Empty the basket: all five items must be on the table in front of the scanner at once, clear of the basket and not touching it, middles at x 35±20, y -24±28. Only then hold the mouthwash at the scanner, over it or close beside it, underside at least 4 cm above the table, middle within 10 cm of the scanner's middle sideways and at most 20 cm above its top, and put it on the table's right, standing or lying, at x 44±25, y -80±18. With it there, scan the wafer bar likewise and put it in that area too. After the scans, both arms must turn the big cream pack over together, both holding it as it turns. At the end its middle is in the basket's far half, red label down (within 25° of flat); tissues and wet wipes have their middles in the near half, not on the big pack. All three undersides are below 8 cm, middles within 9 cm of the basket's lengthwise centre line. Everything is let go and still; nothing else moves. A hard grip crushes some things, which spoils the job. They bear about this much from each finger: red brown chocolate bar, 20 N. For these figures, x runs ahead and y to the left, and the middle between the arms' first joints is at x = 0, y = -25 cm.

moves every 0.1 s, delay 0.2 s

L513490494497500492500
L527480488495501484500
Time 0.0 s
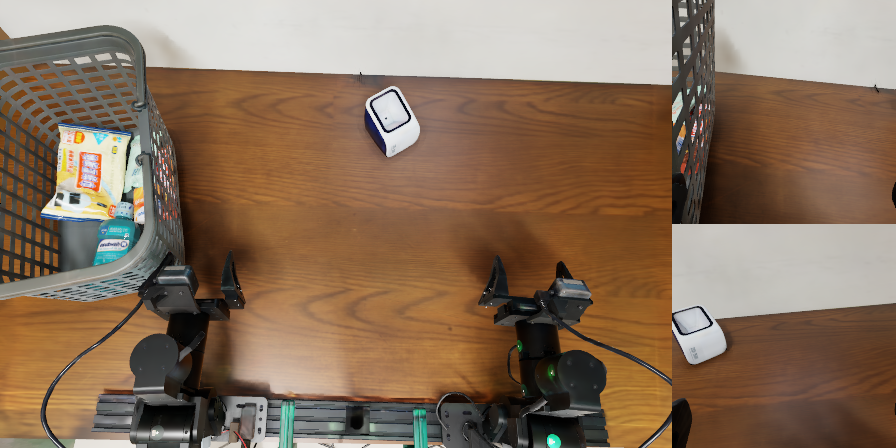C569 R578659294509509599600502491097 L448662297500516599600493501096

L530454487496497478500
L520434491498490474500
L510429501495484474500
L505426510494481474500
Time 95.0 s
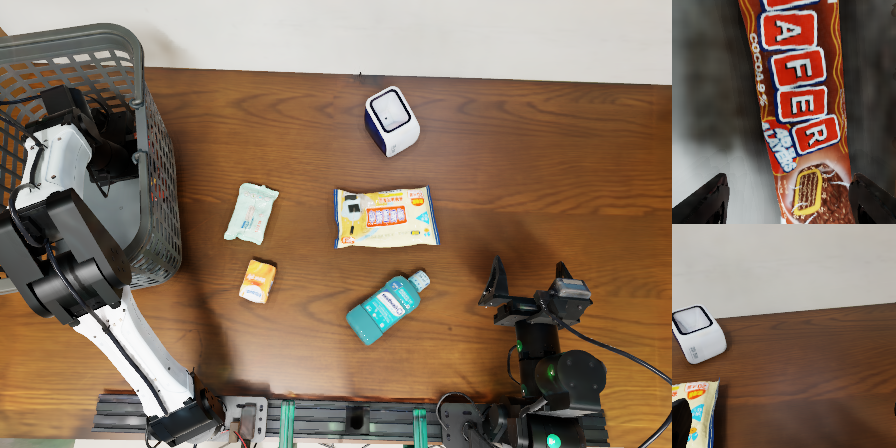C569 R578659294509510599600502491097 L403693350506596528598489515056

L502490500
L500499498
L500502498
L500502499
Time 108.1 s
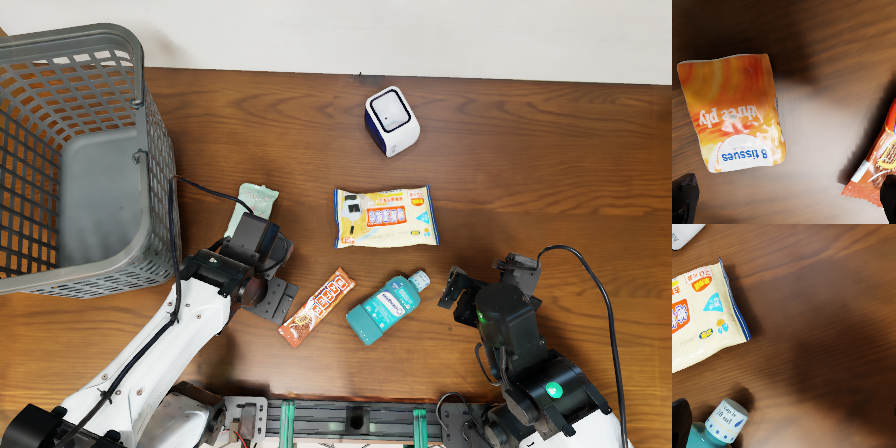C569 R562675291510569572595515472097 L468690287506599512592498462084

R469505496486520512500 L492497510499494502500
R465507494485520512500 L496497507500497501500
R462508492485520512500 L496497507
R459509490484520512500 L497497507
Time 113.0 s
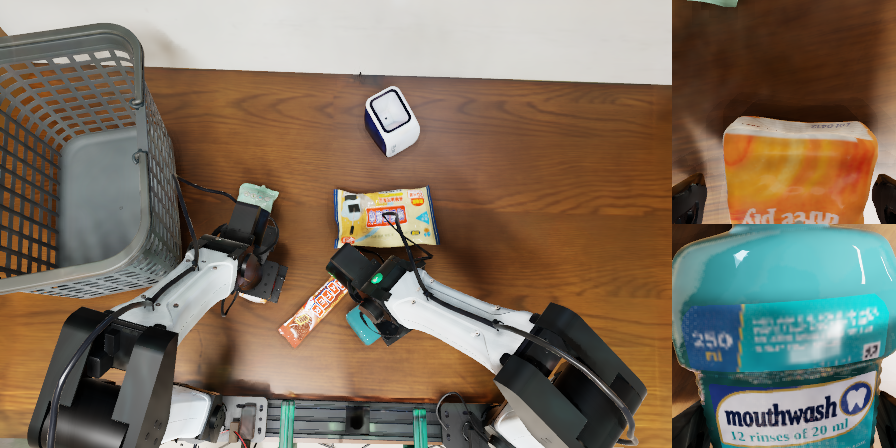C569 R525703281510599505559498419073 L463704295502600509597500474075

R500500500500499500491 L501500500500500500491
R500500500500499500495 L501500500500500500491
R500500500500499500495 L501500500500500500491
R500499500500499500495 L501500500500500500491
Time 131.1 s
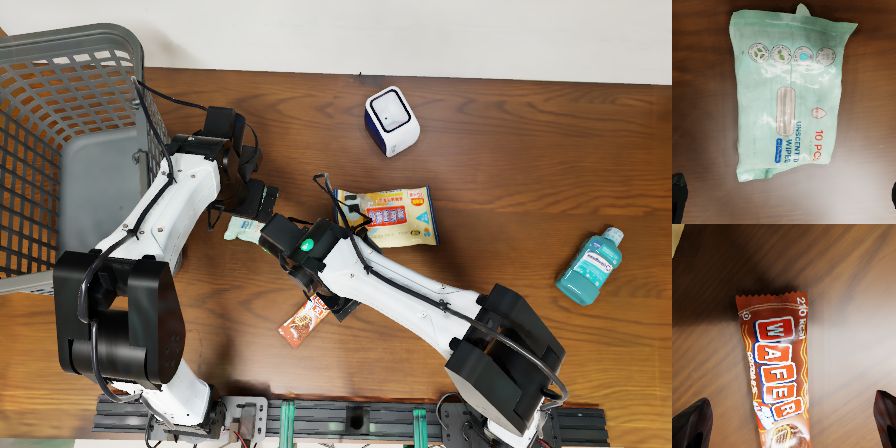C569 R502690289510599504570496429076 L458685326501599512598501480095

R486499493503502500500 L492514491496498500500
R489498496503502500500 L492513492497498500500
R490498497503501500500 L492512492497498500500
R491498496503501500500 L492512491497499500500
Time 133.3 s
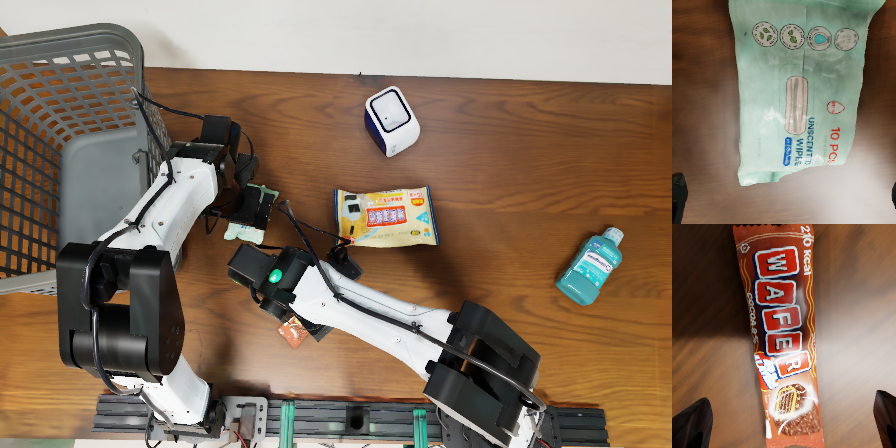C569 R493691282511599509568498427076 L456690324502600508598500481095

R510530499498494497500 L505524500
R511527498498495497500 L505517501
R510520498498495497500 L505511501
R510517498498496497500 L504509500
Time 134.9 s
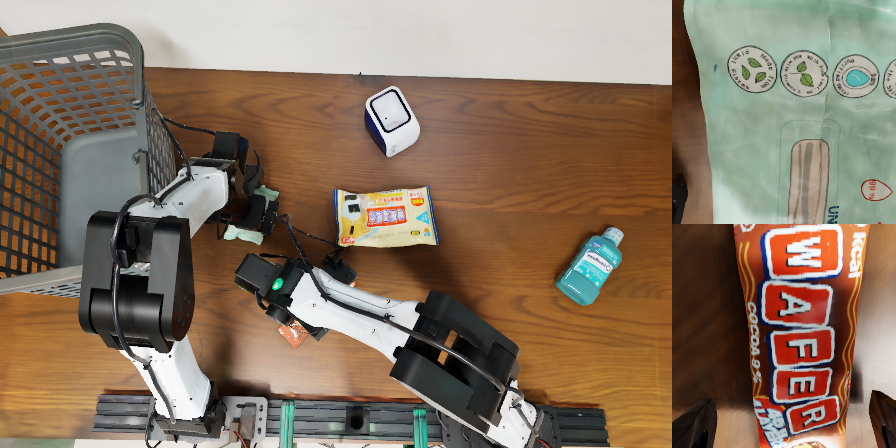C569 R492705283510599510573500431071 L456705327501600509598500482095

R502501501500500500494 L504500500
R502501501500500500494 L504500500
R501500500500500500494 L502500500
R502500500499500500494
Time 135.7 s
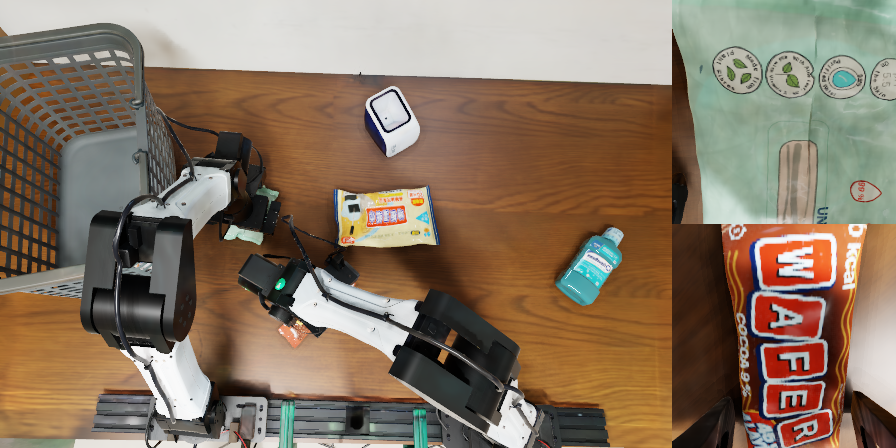C569 R493706283510599510573499432054 L457705327501600509598500481095

R500500499500500500494
R500500499500500500494
R500500499500500500494
R500500499500500500494
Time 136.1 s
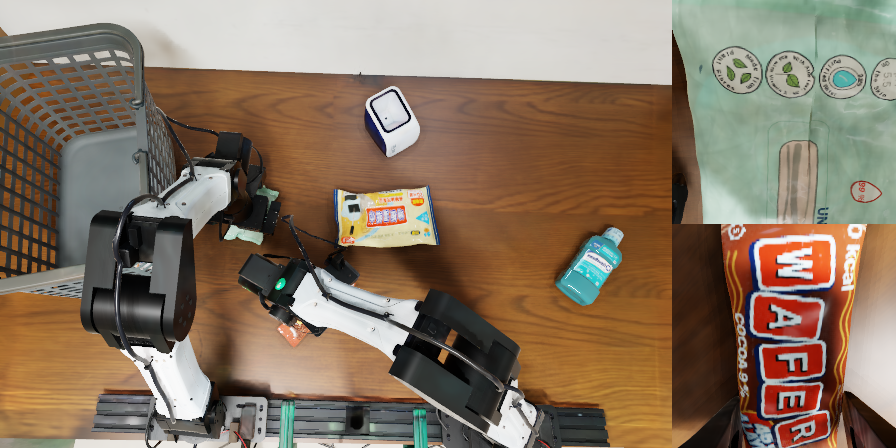C569 R493706283510599510573499432045 L457705327501600509598500481095

R500500499500500500495
hold
hold
R500500499500500500507 L500500500500501500495
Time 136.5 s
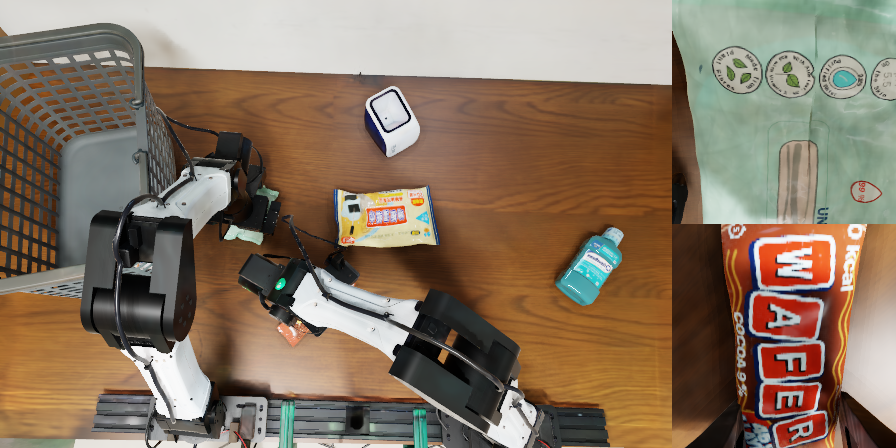C569 R493706283510599510573499432042 L457705327501600509598500481095

L500499500500501500495
L500500500500501500494
L500500500500501500494
L500500500500501500494
L500500500500501500494
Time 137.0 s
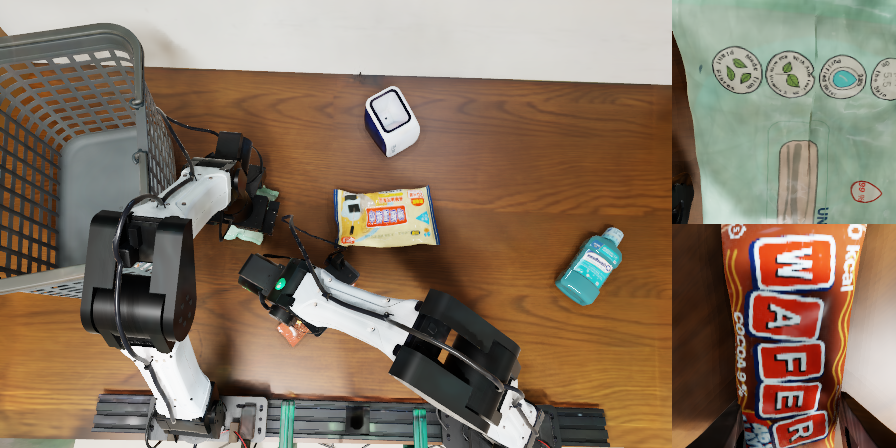C569 R493706283510599510573499432042 L457705327501600509598500481088

L500500500500501500494
L500500500500501500494
L500500500500501500494
L500500500500500500494
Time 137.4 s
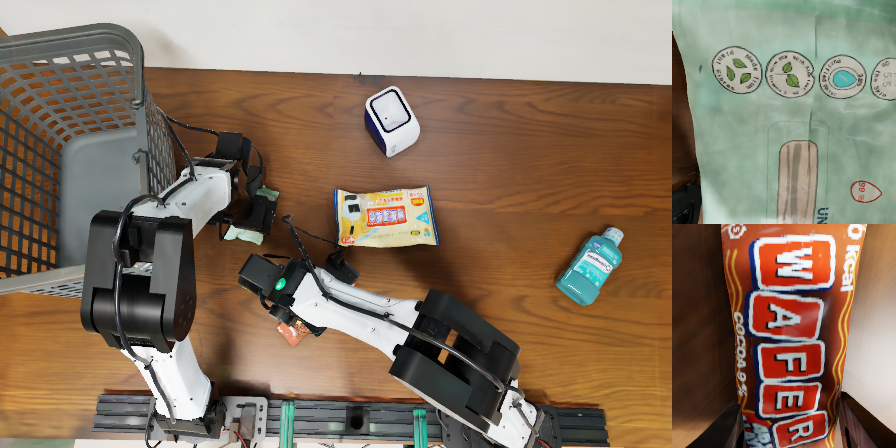C569 R493706283510599510573499432042 L457705327501600509598500481079

L500500500500500499494
L500500500500500499494
L500500500500500500494
L500500500500500500494
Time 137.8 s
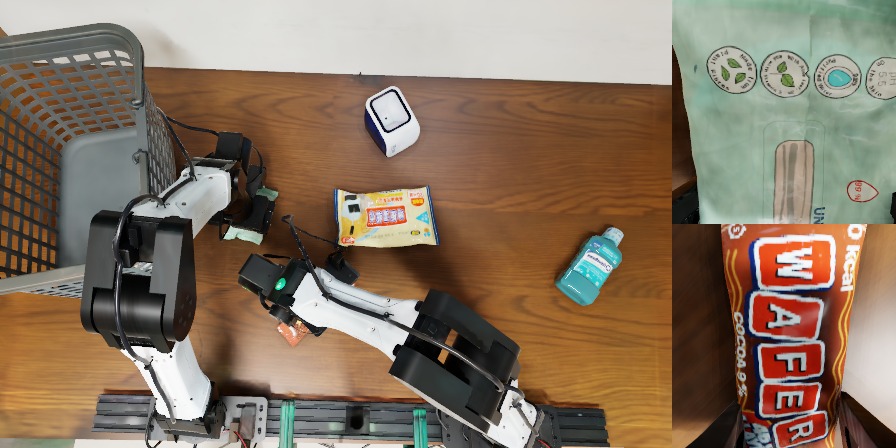C569 R493706283510599510573499432042 L457705327501600509598500481072

L500500500500500500494
L500500500500500499494
L500500500500500499495
L500500500500500500495
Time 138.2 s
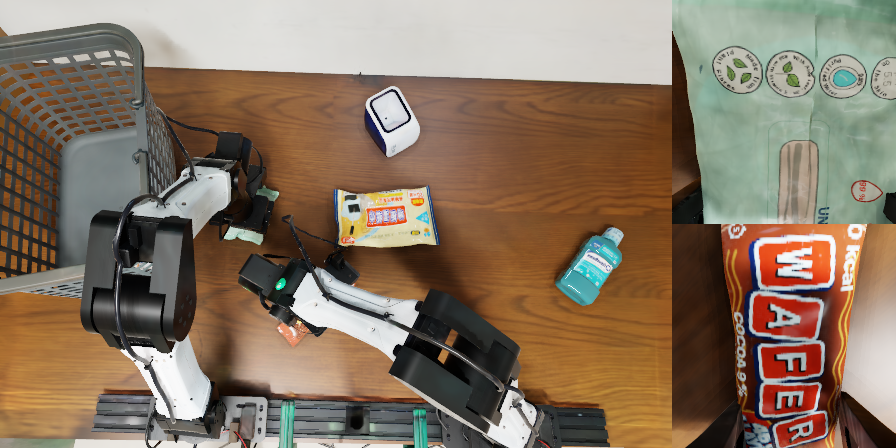C569 R493706283510599510573499432042 L457705327501600509598501481068

L500500500500500500507
hold
hold
hold
L501485500501498500500
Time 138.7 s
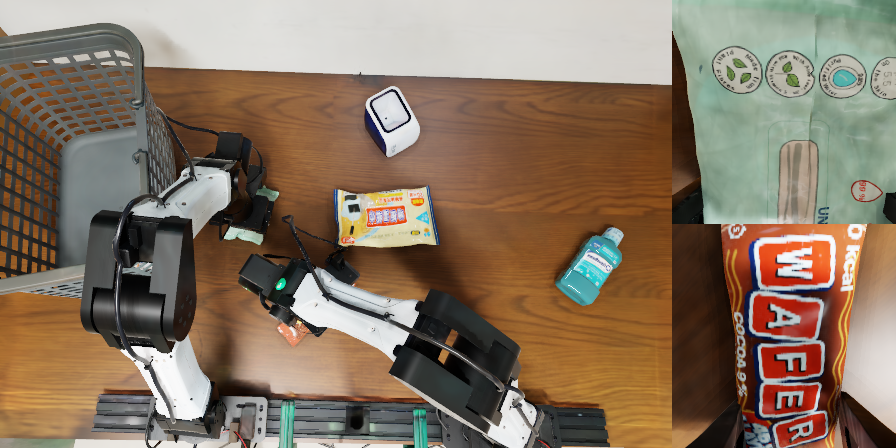C569 R493706283510599510573499432042 L457705327501600509598501480067

L501470500502497500500
L500455502503496500500
L501453511507496499500
L502445519513493499500
L502443516512489499500
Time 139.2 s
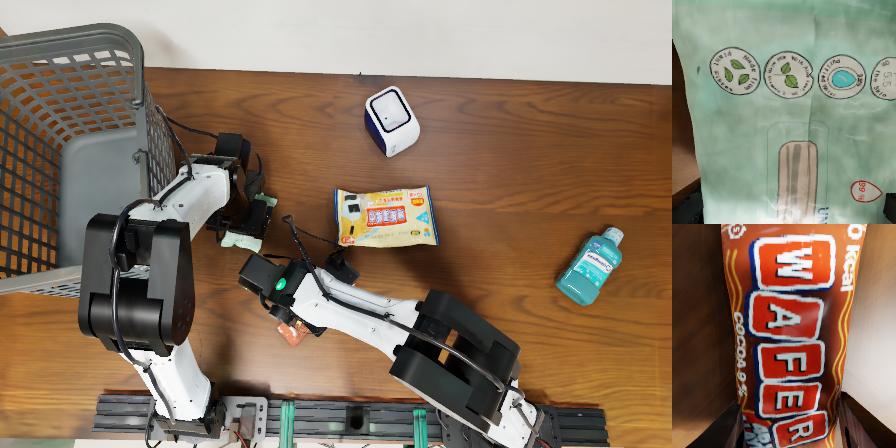C569 R493706283510599510573499432042 L456701322501600501598500481067

L502439512512487499500
L503448514512489499500
L503447513512489499500
L503445510511488499500
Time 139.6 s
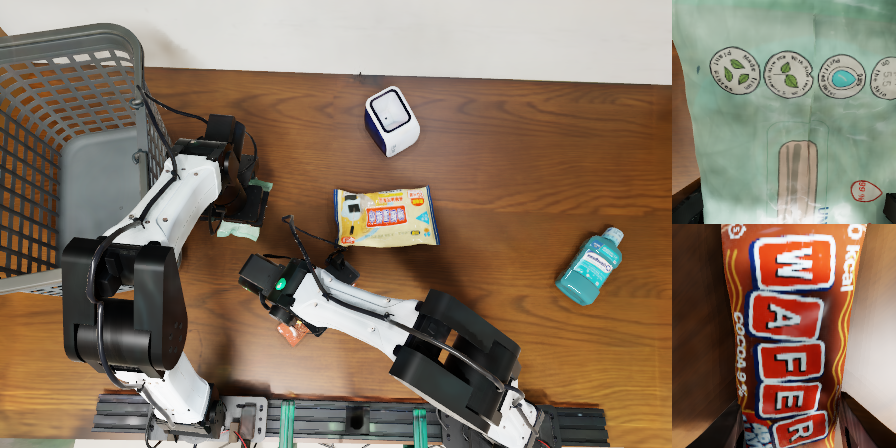C569 R493706283510599510573499432042 L457689324501600507599500488067

L503440509512486499500
L502446511513488499500
R495478503500498499500 L502436509514486499500
R489456506501496498500 L501426505514483499500
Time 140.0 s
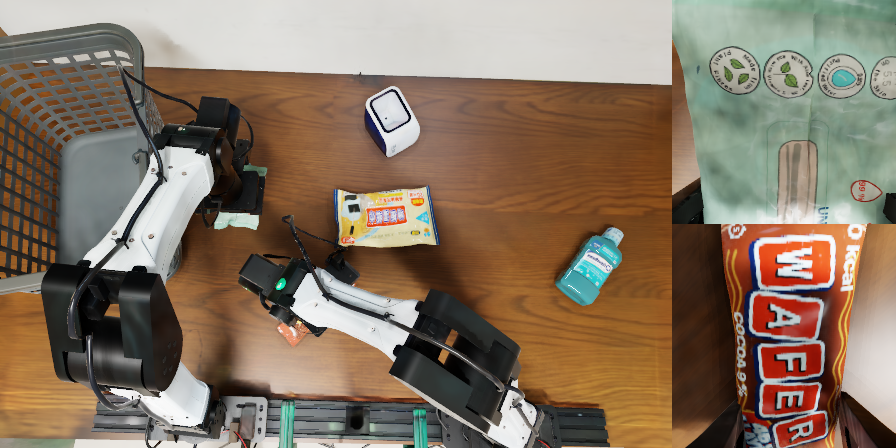C569 R493706283510599510573499432042 L457677325501599511600499498067

R475445524504491500500 L499413504517480498500
R460444544509487505500 L496406504520477498500
R472460550509485503500 L493416501519478498500
R488476552507486499500 L491429500517480498500
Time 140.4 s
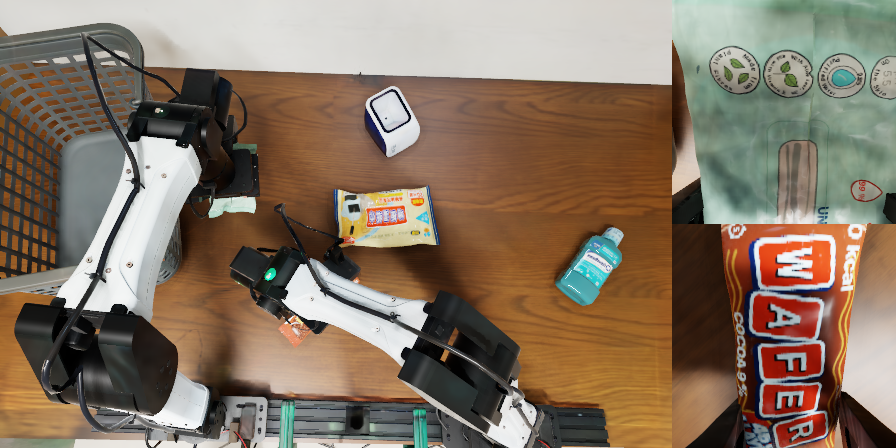C569 R495697282518598506574491433042 L458661325501599517599498510067

R498482552506488498500 L490439497514481498500
R496484543506489499500 L491452497512485498500
R498482542507489500500 L487452496513485498500
R500482545507488500500 L482450493512483498500
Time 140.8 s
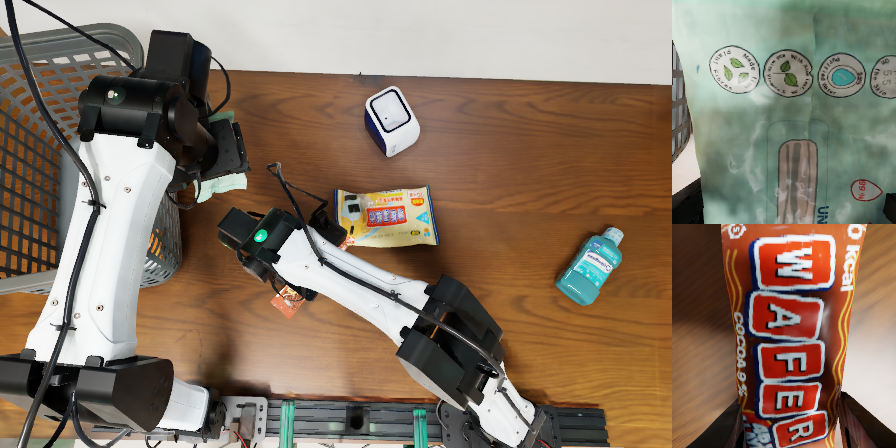C569 R491689297517598511581493442042 L456639325499596529596493528067

R504482551508487500500 L476444492514481498500
R509483555508487500500 L471447492514479498500
R511483554509486500500 L468454490513479498500
R510482553509486500500 L467458488512479498500
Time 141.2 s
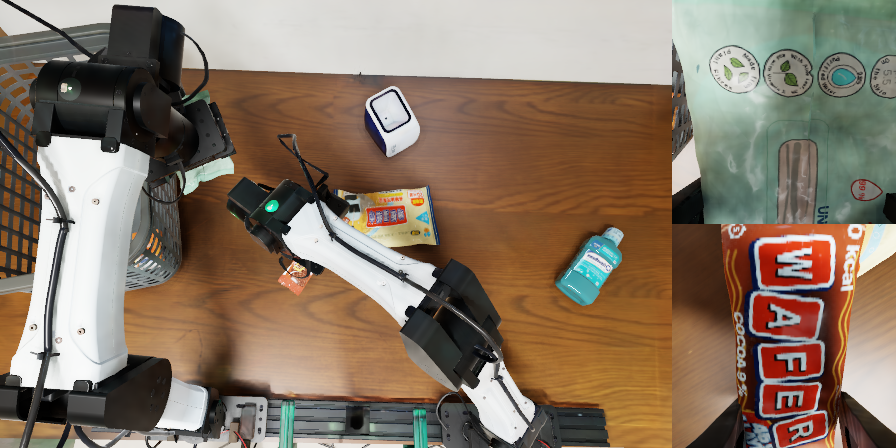C569 R493686308517597515586493449042 L452628324497593536591488540067

R510482553510485500500 L467464488511480498500
R510481554510485500500 L468469488510481498500
R513482553510485500500 L469473488509483498500
R514481554510485500500 L469476488508484498500
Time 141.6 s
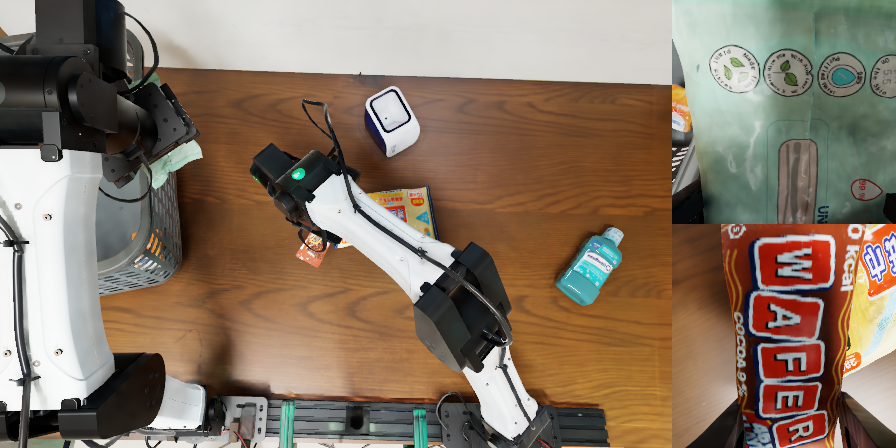C569 R500684321515597520590495457042 L443619322492591541582483555067

R515481553511485500500 L469480488508484498500
R515480552511485500500 L470483489507485498500
R516480551511485499500 L467489488506484498500
R517478550511485499500 L463492488505482497500
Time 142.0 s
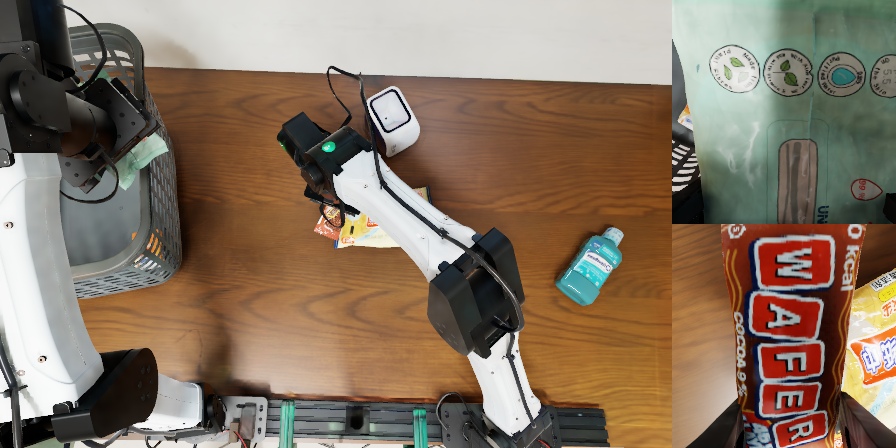C569 R506683334512596527594498467042 L432616320487590542572480567067

R516478551511485500500 L461496488504481496500
R517478551511485499500 L462503490502482496500
R516479550511485500500 L463511492501482495500
R516479549511485500500 L464518495499483494500
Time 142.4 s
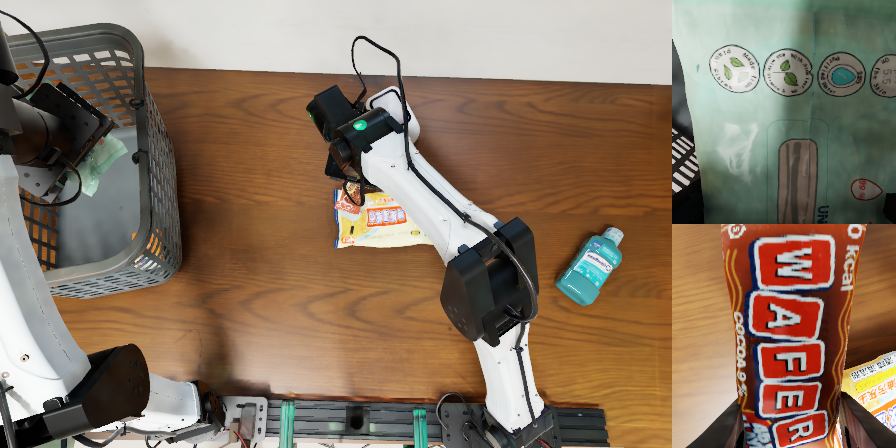C569 R514680347509593535597499478042 L419616317481590540558478578067

R516479548511484500500 L467527496497483493500
R516478548511484500500 L470531497497483493500
R517478547511484500500 L473532496497483493500
R517478548512484500500 L478535496496484493500
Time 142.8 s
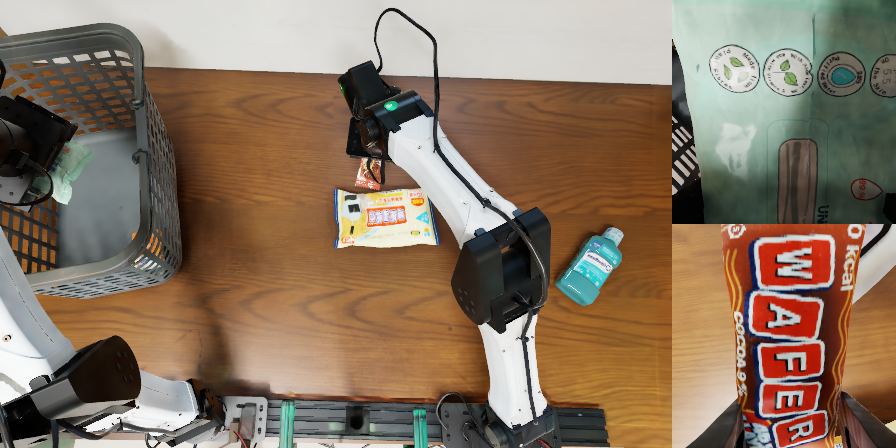C569 R522679359505591542599500489042 L407622316478592534543478588067

R518477548513484500500 L481537497496484493500
R518477547513484499500 L484539497495484493500
R512478536511487499500 L487541496496484493500
R505480527509489500500 L489542495496484494500
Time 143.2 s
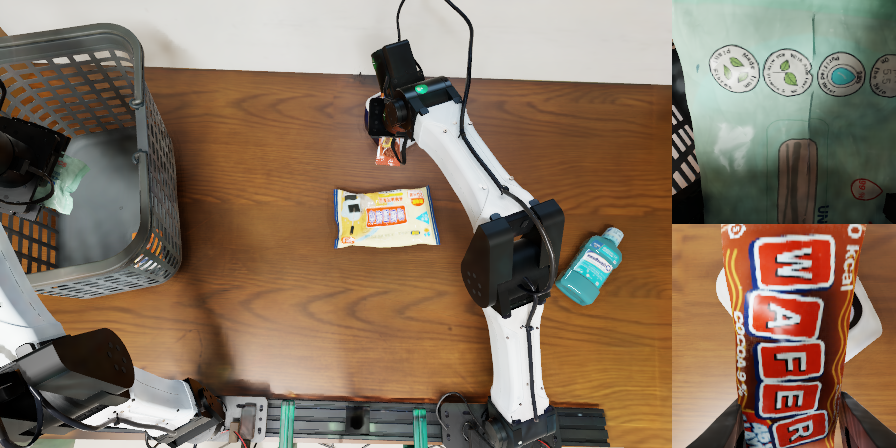C569 R530677371500587549600500500042 L400635316480595525529481594067

R499480521508491501500 L491542493495484494500
R496480518508493501500 L493542491495485494500
R497480516508496501500 L493542490495485495500
R498481515507497501500 L493541489495485495500
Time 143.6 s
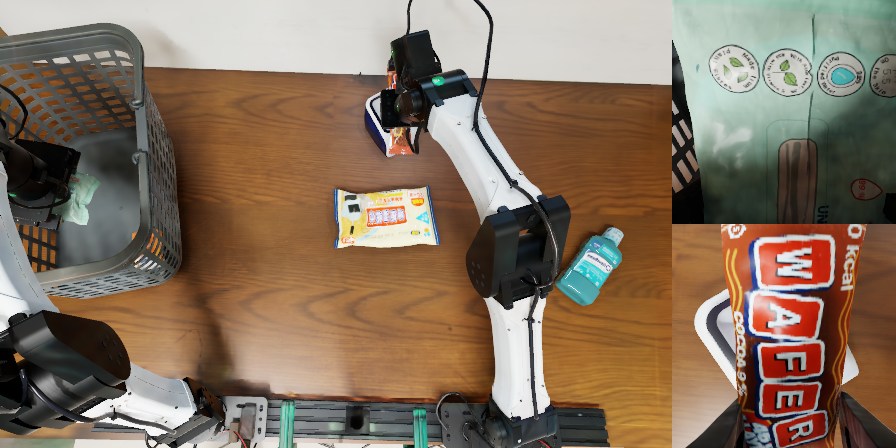C569 R534676376497586551600498508042 L398649315484597517516486598067

R498481514507498502500 L494541488495485495500
R498481514507498502500 L495543487495485495500
R499481513507498502500 L496543487495485495500
R499484511505499501500 L496542487496486496500
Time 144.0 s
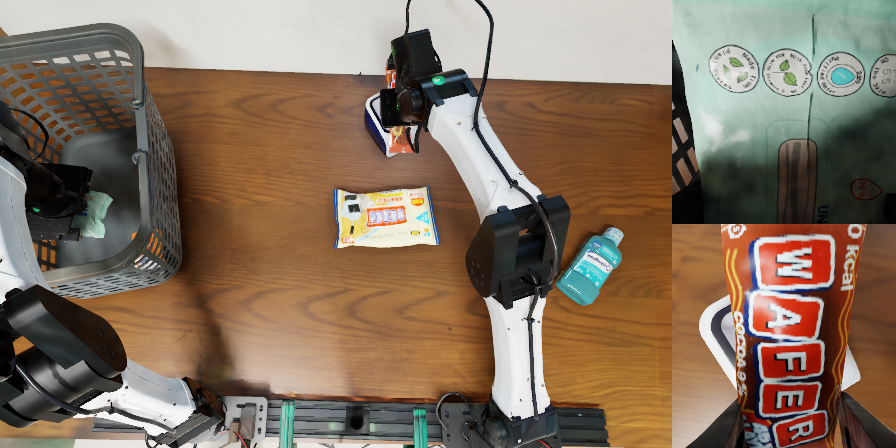C569 R533676377496585552599498510042 L396663313488599509504491600067

R500489507503499500500 L497542486496486496500
R499495503 L498542485496486496500
R500502499 L498542487496487496500
R501504498 L498543488496488496500
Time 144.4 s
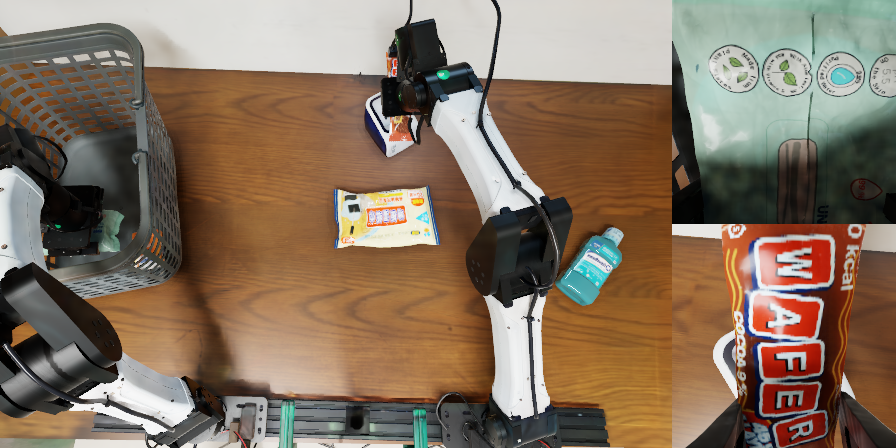C569 R533671381494582557599499511042 L395678310492600503493496600067

R501503498 L499542488497489496500
R515505498497502500500 L500532490498492497500
R530507497495504500500 L500522492499494498500
R542509497494506499500 L500516495500496499500
